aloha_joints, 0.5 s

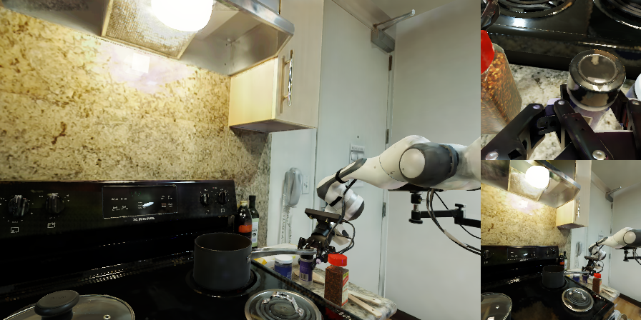R joints -54 49 3 -75 41 87 44, 523 -355 80, 24 79 -56, 96 -28 1, 45. Camera 344 513 418, 47 -88 1, -88 -47 5
[-0.935, 0.859, 0.056, -1.306, 0.721, 1.516, 0.770, 0.51]

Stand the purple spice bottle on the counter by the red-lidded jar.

[-0.934, 0.875, 0.055, -1.309, 0.723, 1.528, 0.761, 0.06]
